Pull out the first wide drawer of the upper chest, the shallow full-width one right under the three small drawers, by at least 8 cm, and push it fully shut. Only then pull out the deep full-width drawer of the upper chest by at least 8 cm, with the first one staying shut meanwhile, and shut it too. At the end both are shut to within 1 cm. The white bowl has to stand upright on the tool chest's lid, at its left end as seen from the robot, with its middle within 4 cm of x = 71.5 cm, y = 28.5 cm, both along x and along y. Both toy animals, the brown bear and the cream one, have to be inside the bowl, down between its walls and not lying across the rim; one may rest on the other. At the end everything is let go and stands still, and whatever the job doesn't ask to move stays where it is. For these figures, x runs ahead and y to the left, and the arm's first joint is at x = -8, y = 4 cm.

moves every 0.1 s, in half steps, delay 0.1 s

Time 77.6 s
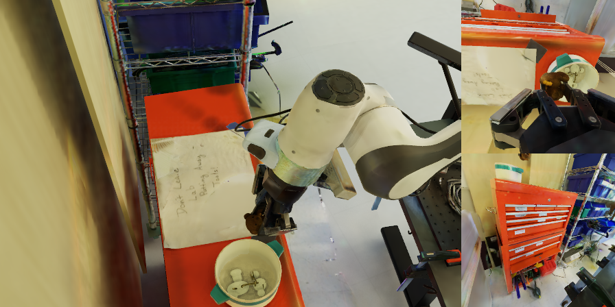C554 R513718362473596490529499404037e645649407

R455514452499478511490
R460518460498486508490
R462520465498492508490
R466522465496496507490
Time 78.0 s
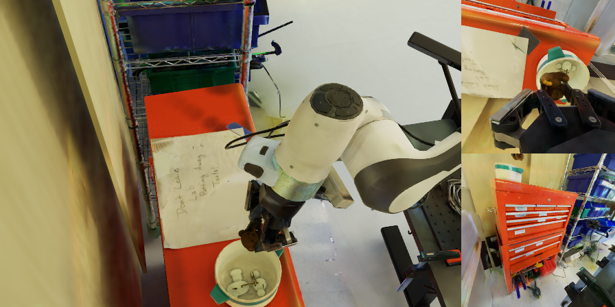C554 R511719357472595488538500407037e643652406

R467522468496496507490
R467520468497498505490
R468520470497498505490
R469520469499498506490
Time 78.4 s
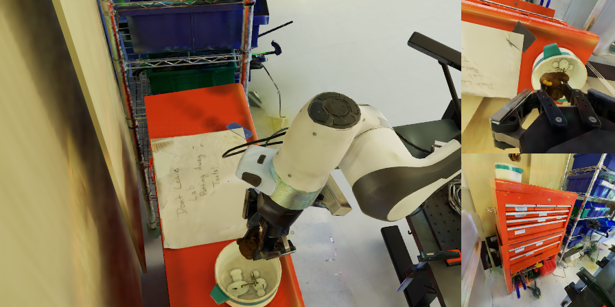C554 R510720354471595487539499408037e641654405

R472520470499498506490
R474518476
R476514481
R476512486
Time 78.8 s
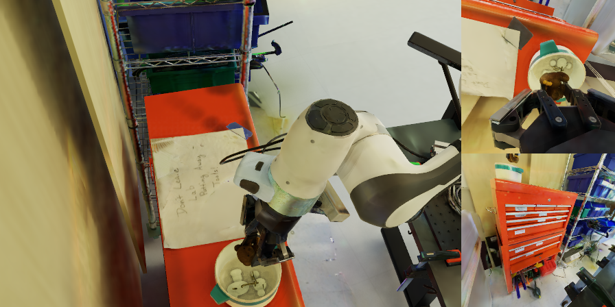C554 R509721352471595487540499408037e640656404

R476510486
R478510486
R478512486
R479512487
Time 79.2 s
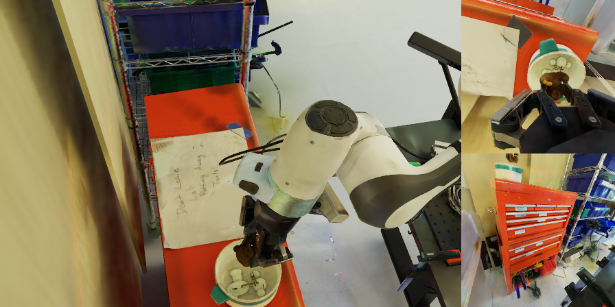C554 R508722351470595487540500408037e640657404

R484510492
R489504495
R496498500
R499494502
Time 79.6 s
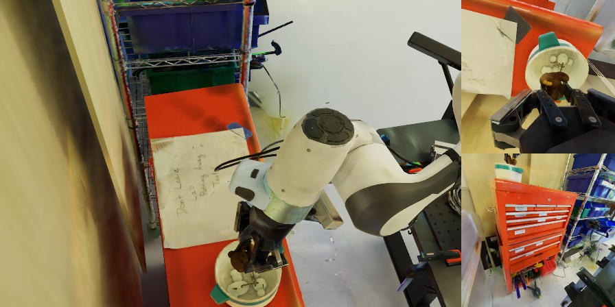C554 R506723349469594486540500408037e639659403

R503494504
R503498504
R504500504
R504500504
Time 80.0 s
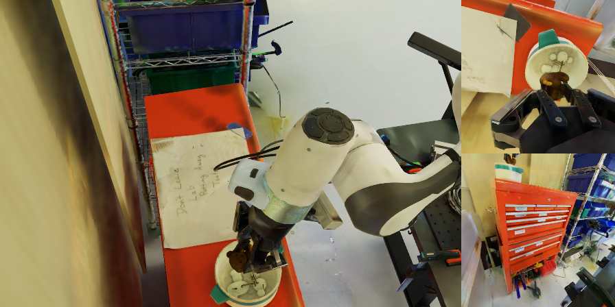C554 R506723349468594486540500408037e638659403

R504500504
R504500504
R504500504
R504500504
R504500504
R504500504
R504500504
R504500504
R504500504
R505500503
R505500503
R505498503
R504508502
R502520501
R498536499
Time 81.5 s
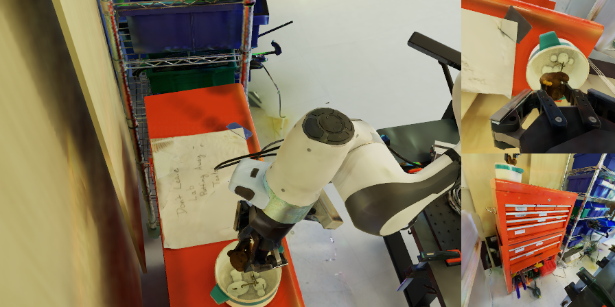C554 R506724350469594487540500408037e639659403

R496542496
R490538493
R487536491
R485532490
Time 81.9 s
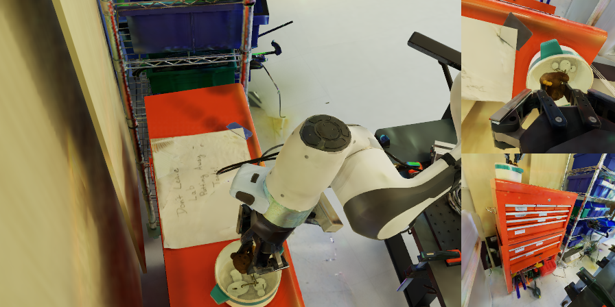C554 R508729351471595488539500408037e639659403

R484530487
R482528487
R483528485497498505490
R483528485497498505490
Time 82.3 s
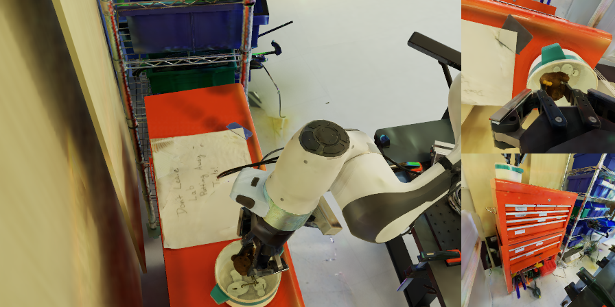C554 R508732351471595488539500408037e639659403

R483528485497498505490
R483522485497498505490
R481516484497498505490
R481512484497498505490
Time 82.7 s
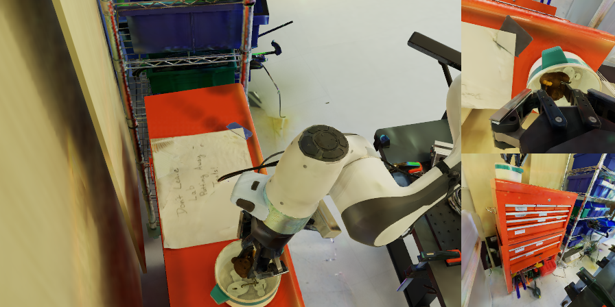C554 R508734351471595488539500408037e638659403

R481510484496498504490
R481510484496498504490
R481510484496498504490
R482508487
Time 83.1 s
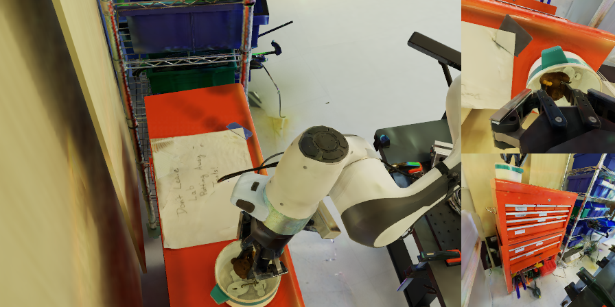C554 R507735351470595488539500408037e638660403

R486506488
R488500492
R491496495
R494496499
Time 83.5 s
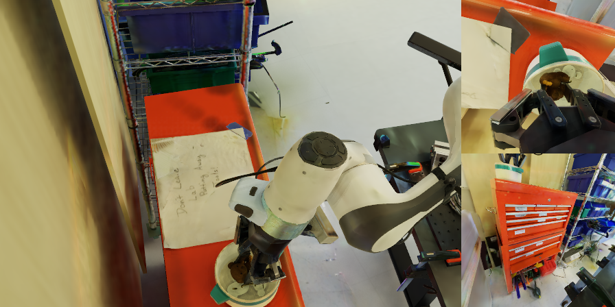C554 R506736349469594487539500408037e637661402

hold
hold
R504500500
R505502498
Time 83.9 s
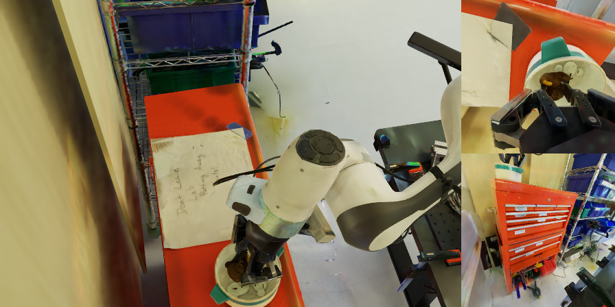C554 R505735350469594486539500408037e637662402

R505500498
R504500500
R504500500
R504500502
